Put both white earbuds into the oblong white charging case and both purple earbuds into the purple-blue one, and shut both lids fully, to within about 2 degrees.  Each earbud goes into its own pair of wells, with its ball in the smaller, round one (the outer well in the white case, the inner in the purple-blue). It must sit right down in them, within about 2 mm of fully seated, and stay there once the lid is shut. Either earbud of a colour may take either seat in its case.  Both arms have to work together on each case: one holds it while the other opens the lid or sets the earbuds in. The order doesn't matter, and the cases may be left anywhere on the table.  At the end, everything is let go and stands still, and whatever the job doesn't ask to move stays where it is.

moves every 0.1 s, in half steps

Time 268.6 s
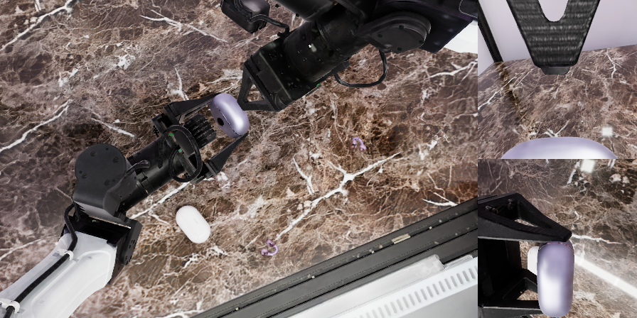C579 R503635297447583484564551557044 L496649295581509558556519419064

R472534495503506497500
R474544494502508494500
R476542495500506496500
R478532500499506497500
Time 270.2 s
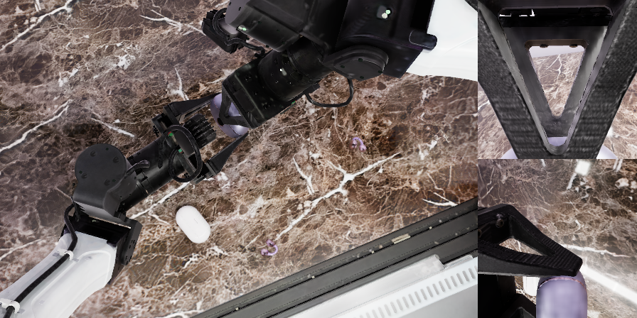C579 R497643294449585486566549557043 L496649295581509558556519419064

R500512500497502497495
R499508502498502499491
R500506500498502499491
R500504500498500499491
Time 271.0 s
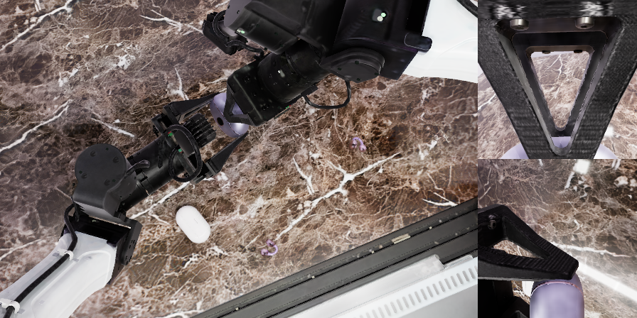C579 R497645294449585486567549556025 L496649295580509559556519420064

R502500501500500500495
R502500501500500500495
R502500501500500500495
R502500501500500500506
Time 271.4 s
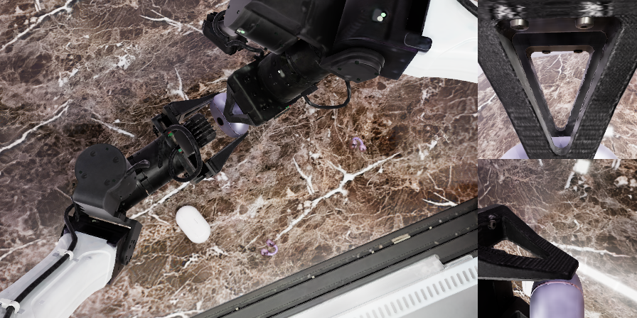C579 R497645294449585486567549556025 L496649295580509559556519420064

hold
hold
R492494499496496511500
R484486498491494522500
R486482497483490532500 L502496501
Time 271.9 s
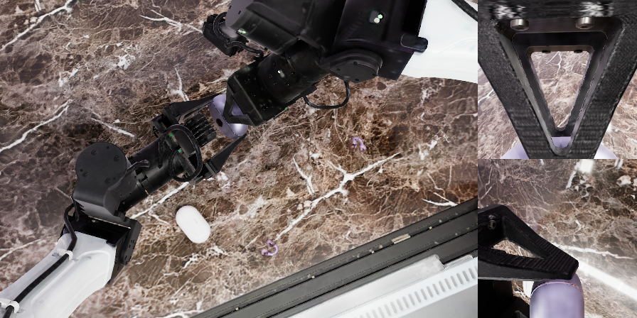C579 R497646294447583484565552555025 L496651295580512559556518419064

R491472496477486540500 L502488501504500495500
R494466498474484550500 L504482501506500496500
R495464496470480553500 L504482501506500496500
R497464497471480555500 L504484501506500496500
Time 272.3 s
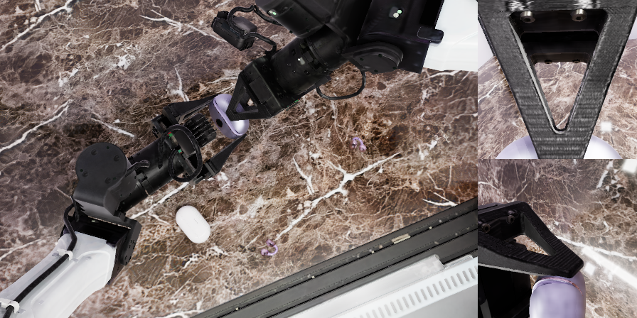C579 R498646295433569471551570549025 L496651295580511559557518420064

R499468497472480553500 L502486501506500496500
R501472498472482553500 L502490501
R503474499472482553500 L502492501
R503480497473482552500
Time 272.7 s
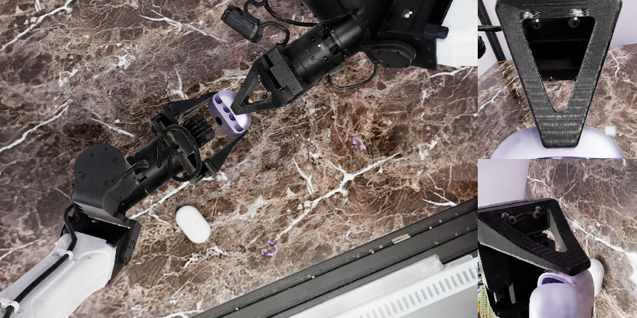C579 R498644296422545458529587539025 L496649295580509560557520420064

R504482500474482550500
R506484500474484548500
R506490500477484547500 L500504500
R506496500477484542500 L500510500494500500500
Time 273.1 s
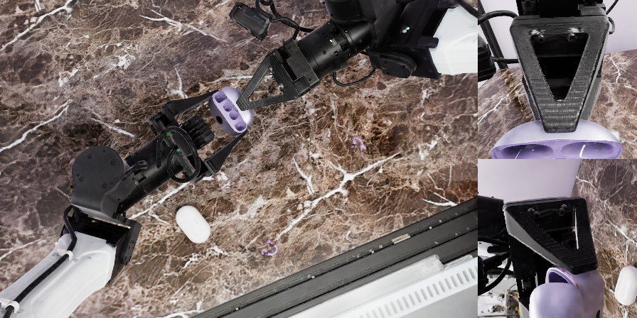C579 R500642296416521449507596528025 L496648295580506559557522421064

R506502500478486539500 L499514502491500501500
R506502500481488536500 L500514500493500501500
R506502500485490533500 L500514500493500501500
R506498500490492526500 L500512500
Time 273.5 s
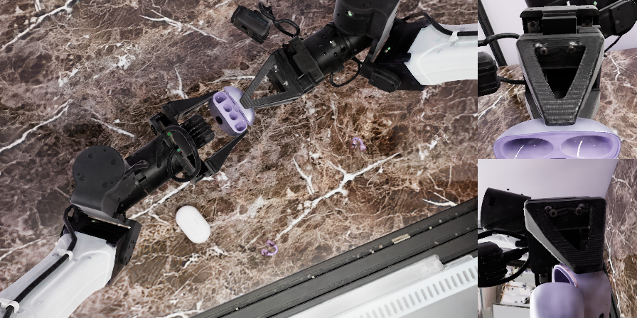C579 R500644297417502444491598516025 L496648295580507559557521420064

R504496500494494519500 L500510500
R506500502498496510519 L500508500
R507508503501496503519 L500508500
R518508509502496501514 L500508500
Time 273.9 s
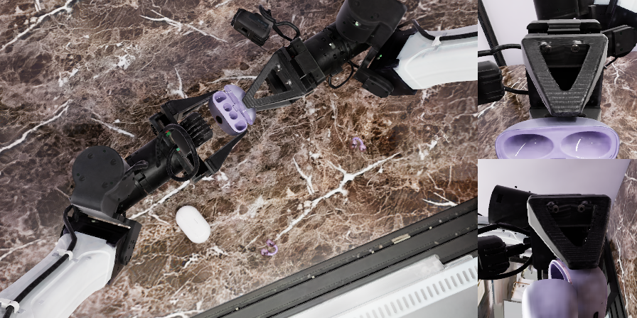C579 R501644297418497443487598513043 L496648295580507559557519420064

R524504516 L500512500
R527502519 L501512498
R523496518 L500512500
R520490514504498506500 L500512500
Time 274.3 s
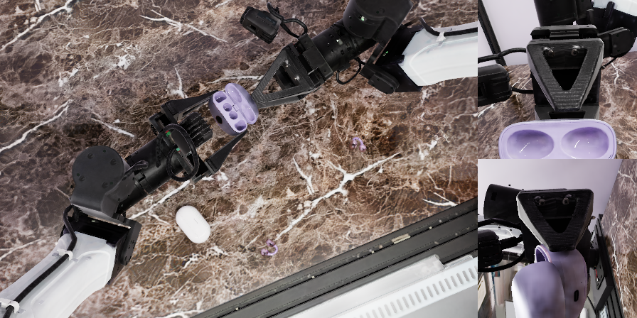C579 R504647299418498443490599511043 L496648295580507559557519420064

R519486512504496506500 L500512500
R519486512504498506500 L502510501
R518486514505498504500 L500506500
R513486512 L500504500
